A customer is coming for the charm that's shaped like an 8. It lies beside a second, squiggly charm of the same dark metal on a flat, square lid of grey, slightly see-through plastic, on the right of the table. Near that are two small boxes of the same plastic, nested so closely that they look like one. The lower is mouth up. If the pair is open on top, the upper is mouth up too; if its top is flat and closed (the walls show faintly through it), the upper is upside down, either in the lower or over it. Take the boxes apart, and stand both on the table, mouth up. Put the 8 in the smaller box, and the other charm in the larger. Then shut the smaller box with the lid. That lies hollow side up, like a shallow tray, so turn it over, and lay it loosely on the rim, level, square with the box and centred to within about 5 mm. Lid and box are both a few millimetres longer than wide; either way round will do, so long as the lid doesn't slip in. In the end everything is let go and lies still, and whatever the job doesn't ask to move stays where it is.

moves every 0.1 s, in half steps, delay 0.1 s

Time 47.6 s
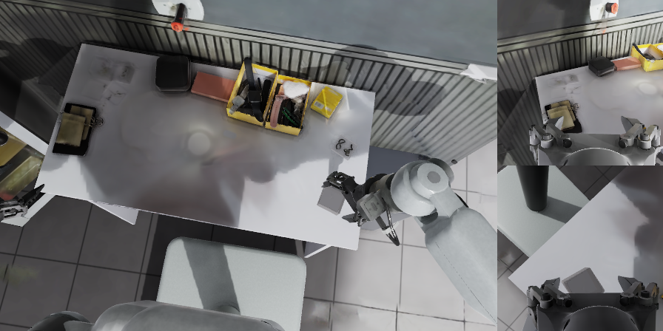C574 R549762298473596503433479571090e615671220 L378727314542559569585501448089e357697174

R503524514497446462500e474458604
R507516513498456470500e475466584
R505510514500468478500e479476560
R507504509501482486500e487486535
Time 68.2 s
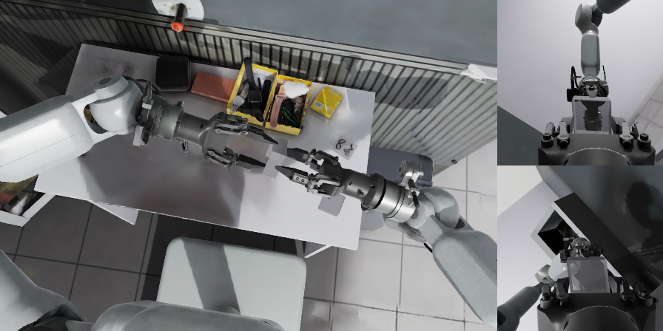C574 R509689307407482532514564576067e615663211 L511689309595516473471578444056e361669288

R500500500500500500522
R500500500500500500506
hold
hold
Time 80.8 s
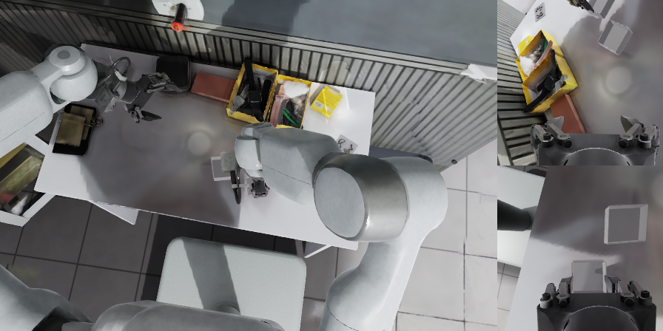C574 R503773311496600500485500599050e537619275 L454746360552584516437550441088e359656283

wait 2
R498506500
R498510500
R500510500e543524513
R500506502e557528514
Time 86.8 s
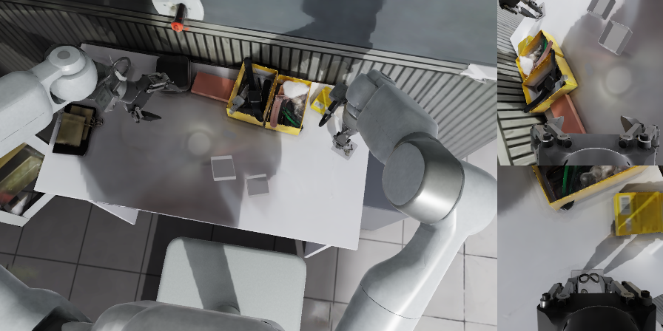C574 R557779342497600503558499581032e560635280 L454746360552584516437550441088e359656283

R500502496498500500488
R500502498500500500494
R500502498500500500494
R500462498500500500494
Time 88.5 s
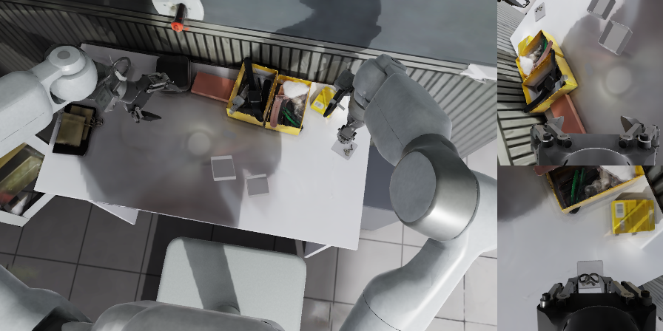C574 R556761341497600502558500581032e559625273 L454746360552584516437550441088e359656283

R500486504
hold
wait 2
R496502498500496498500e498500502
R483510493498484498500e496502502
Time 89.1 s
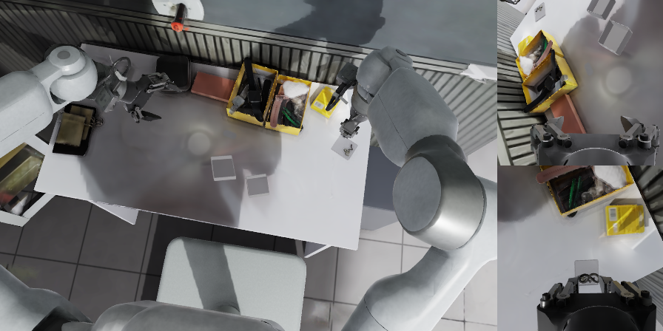C574 R557757341497600503558499582032e559622271 L454746360552584516437550441088e359656283

R461516487498470498500e496504504
R438524481498458498500e496504504
R420530472498446500500e496504506
R407532465496436500500e496506506
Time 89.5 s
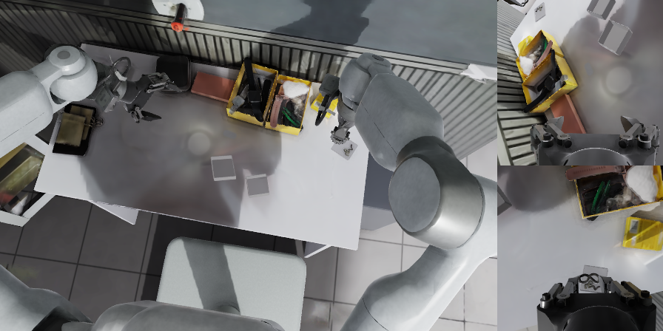C574 R550760338500600501536499593032e558623272 L454746360552584516437550441088e359656283

R396530458496428502500e497506508
R386526453496422504500e495506508
R385522445496420502500e494506506
R385518441498420504500e495506508
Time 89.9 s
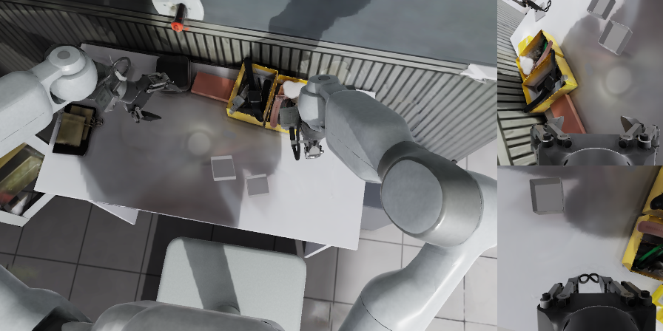C574 R532766329500600499482501598032e557624273 L454746360552584516437550441088e359656283

R389514437498422506500e496506506
R401508438498428504500e496506506
R413504443498436504500e494506506
R430502449498446504500e496504504
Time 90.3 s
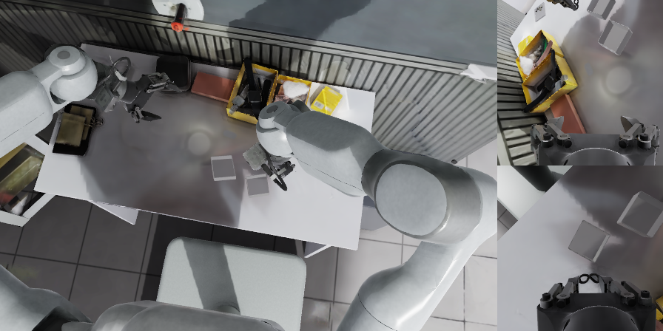C574 R512768317499600498429501570032e556625274 L454746360552584516437550441088e359656283

R449500460498462504500e498504504
R468500474500478502500e500502502
R485500489500490502500e500500500
R492500497
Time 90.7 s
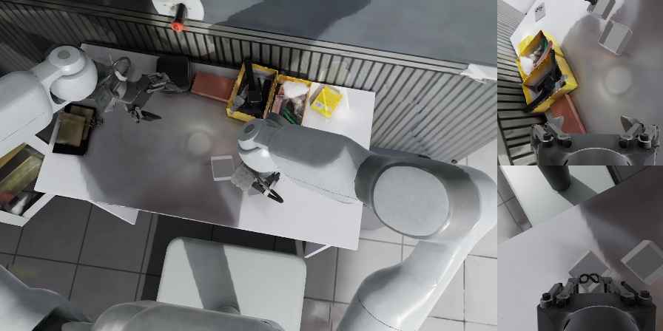C574 R506768312498600497417500556032e556625275 L454746360552584516437550441088e359656283

R496500502
hold
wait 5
R500520500e499514510
R500556502e500542530
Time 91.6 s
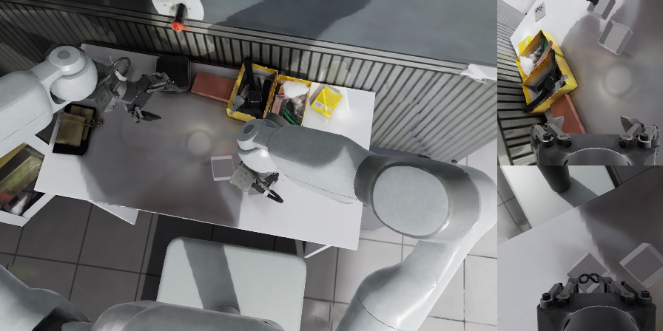C574 R505769312497600497417499555032e556626276 L454746360552584516437550441088e359656283

R502568498e501550534
R501542492e500530520
R500512496
hold
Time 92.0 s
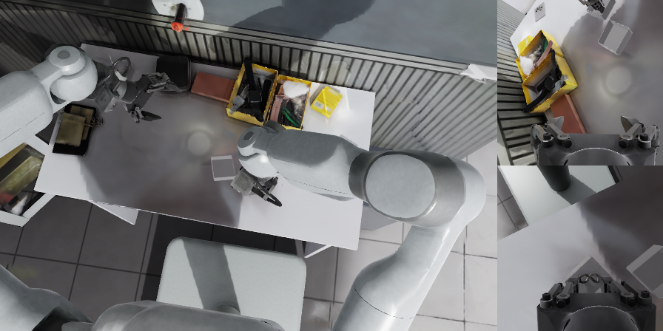C574 R506778311497600497417500555032e556632280 L454746360552584516437551441088e359656283

hold
hold
R500498502500500500514
hold
hold
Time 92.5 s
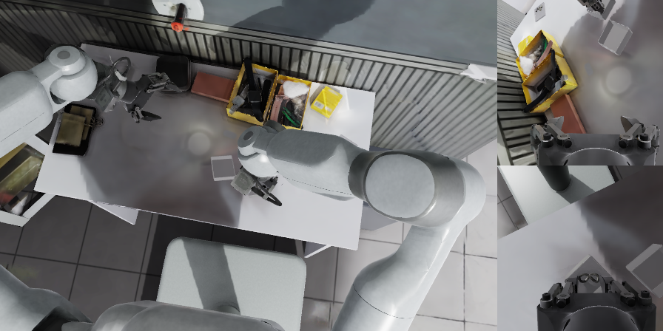C574 R506778312497600497417499555042e556632280 L454746360552584516437551441088e359656283

R500500498500500500492
R500500498500500500491
R500500498500500500493
hold
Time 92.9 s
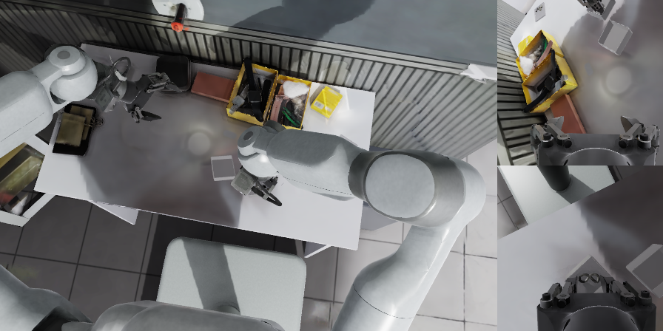C574 R506778312497600497417499555036e556632280 L454746360552584516437551441088e359656283

hold
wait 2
R500460502
R500420502
R496438506
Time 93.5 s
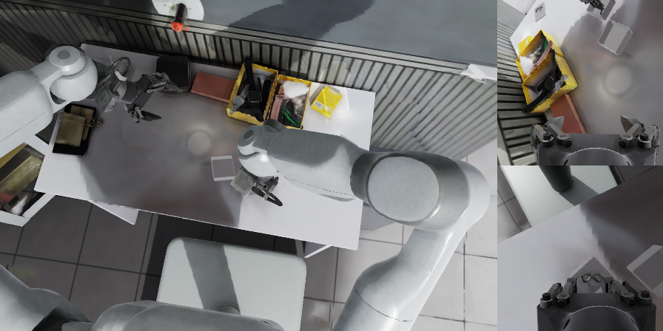C574 R506771311498600496417500555035e557630278 L454746360552584516437551441088e359656283

R498478506e519500490
Re516512501
hold
hold
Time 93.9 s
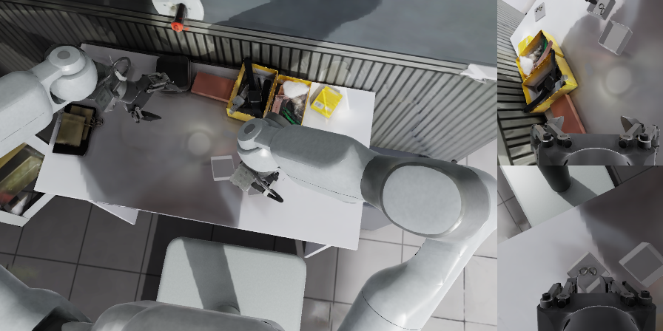C574 R506768312497600497417499555035e559628275 L454746360552584516437551441088e359656283

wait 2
R506502504500506500500e502500500
R525502518500522500500e506500498
R553502538498546500500e511498493
R581502558500566500500e515498491
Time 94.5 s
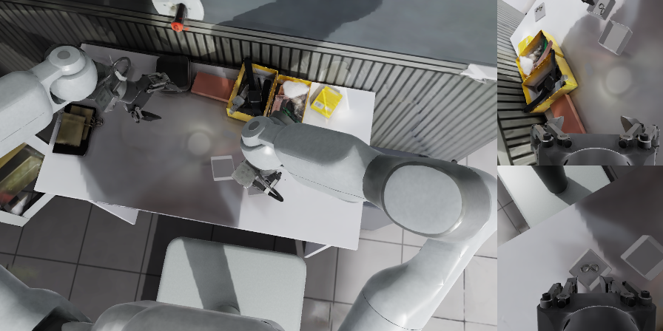C574 R508768313497600497424500565035e560628275 L454746360552584516437551441088e359656283

R606500572502580498500e521498488
R628498572500588498500e523498486
R644494569502594498500e525498484
R653488562504594498500e527496482
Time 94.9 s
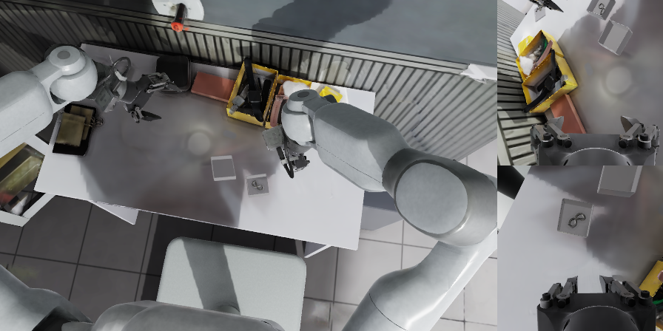C574 R531768327496600498483501598035e564628273 L454746360552584516437551441088e359656283

R648486551502588498500e525498482
R641484539502580498500e521500486
R620484527502566498500e519498486
R594484517502550498500e515498489
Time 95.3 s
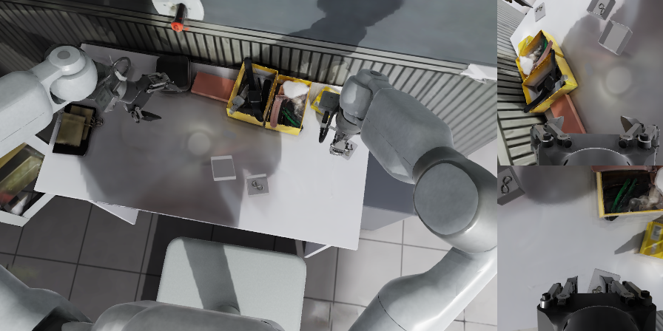C574 R554766334496600501535501594035e568628270 L454746360552584516437551441088e359656283

R555488512502530500500e509498493
R525494506502512500500e504498496
R508498503
hold
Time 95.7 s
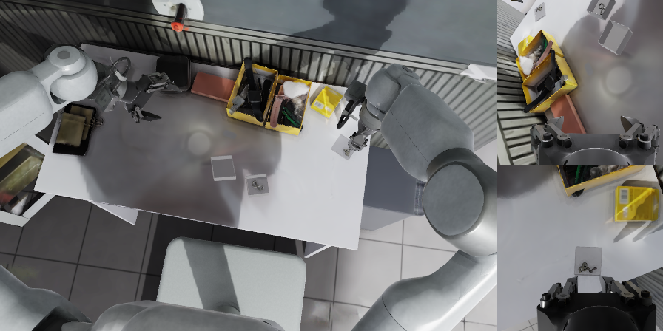C574 R563765337497600502551500586035e570628269 L454746360552584516437551441088e359656283

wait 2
R500522502e503512508
R500566502e506538526
R498580494e506546530
R495550490e505528518
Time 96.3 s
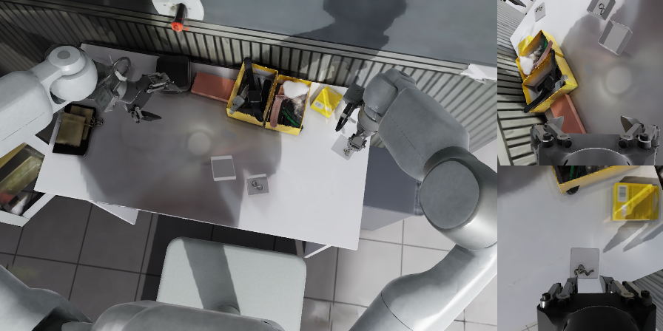C574 R564772337498600503552498586035e570631271 L454746360552584516437551441088e359656283

R496514498
R496500504
hold
hold
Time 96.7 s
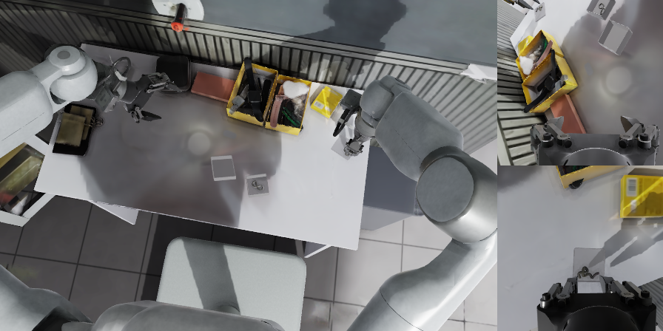C574 R563776337497600502552499586035e571634273 L454746360552584516437551441088e359656283

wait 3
R500502500500500500512
R498506502500498500512
R496508502
R496510500500498500496e479498512
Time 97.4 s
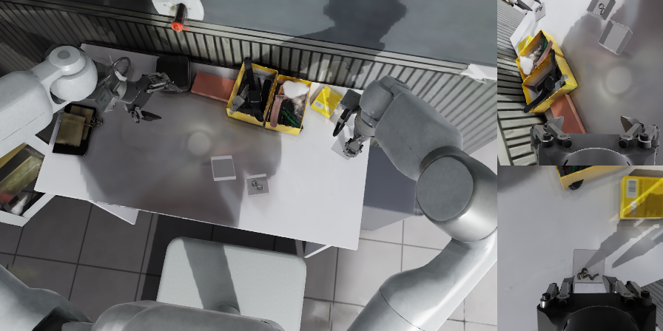C574 R563776337497600502551499586045e570634274 L454746360552584516437551441088e359656283

R498512500500498500495e475498514
R504514500
R502510500500500498488
R500504498500500500494
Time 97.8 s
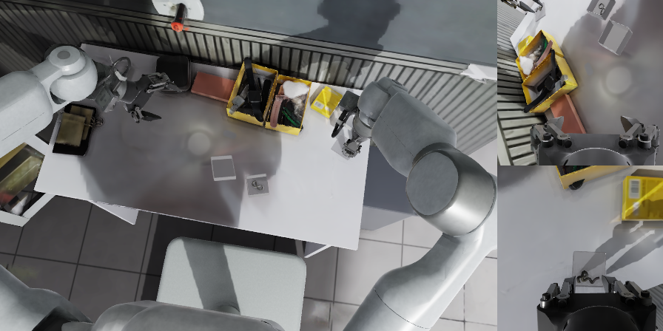C574 R563779338497600503551499586038e568635276 L454746360552584516437551441088e359656283

R500500498500500500488
R500500498498500500488
R500500498498500500488
R502500498500500500494
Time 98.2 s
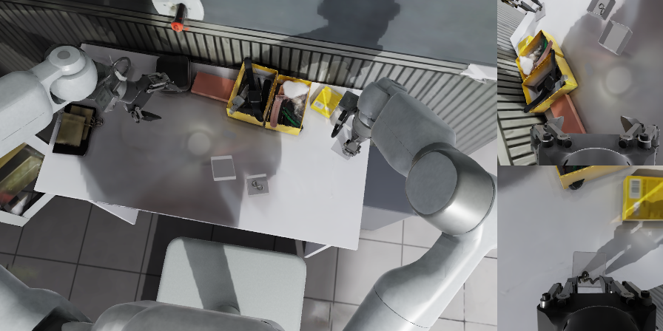C574 R562779337497600503551499586035e568635276 L454746360552584516437551441088e359656283

R500502498500500500494
R500460498500500500494
R500420498500500500504
R503436508
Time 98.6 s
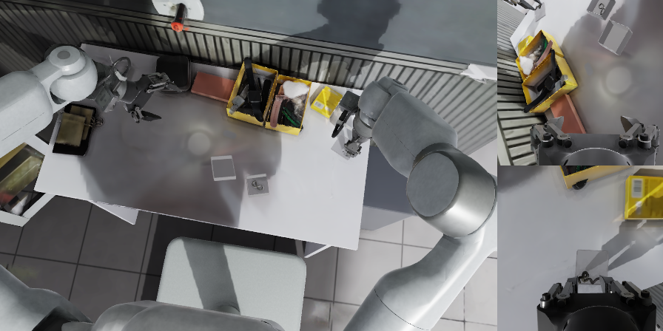C574 R562775336496600502551501586035e567633275 L454746360552584516437551441088e359656283

R503474508e488484495
Re490496503
hold
hold
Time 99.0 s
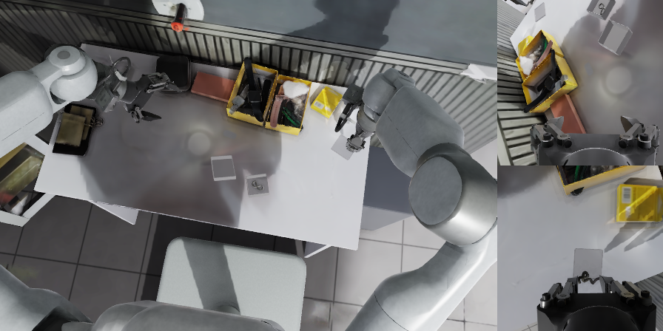C574 R563769337497600503551499586035e566628272 L454746360552584516437551441088e359656283

hold
R500458502e493478487
R500382502e486440455
R503358508e484430445
R503414514e489460467
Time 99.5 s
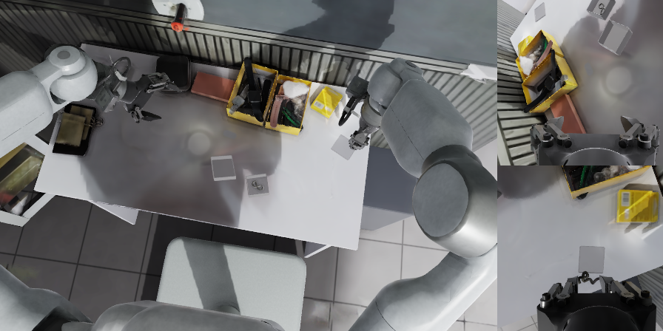C574 R562756336496600501551501586035e565623268 L454746360552584516437551441088e359656283

R504476506
R504500498
hold
hold
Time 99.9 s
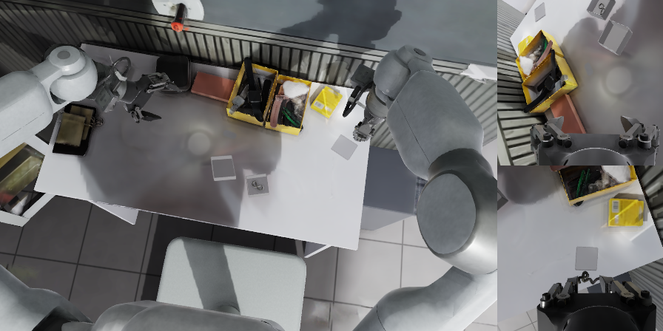C574 R562749337497600503551499586035e563618265 L454746360552584516437551441088e359656283

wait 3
R478502504500496500500e492500507
R417504511500482498500e473500516
R333508513500462498500e450502530
R261512501498446500500e429506542
R227518475498438500500e417510545
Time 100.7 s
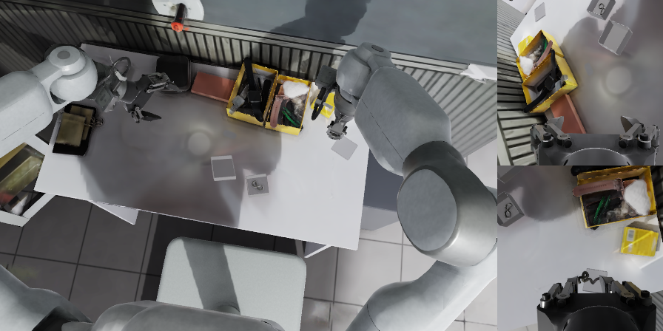C574 R535750338498600502530499595035e555619269 L454746360552584516437551441088e359656283

R223520448498436500500e413512543
R247520424498440502500e419514536
R299514421498452504500e434514525
R375510442498470504500e459510515
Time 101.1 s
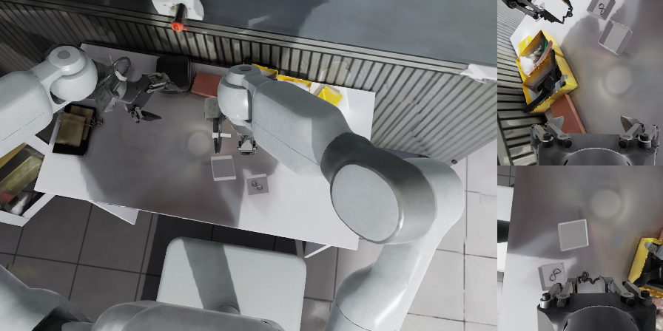C574 R492753328497600501495499600035e542620275 L454746360552584516437551441088e359656283

R448504476500488502500e483506507
R488502495
hold
hold
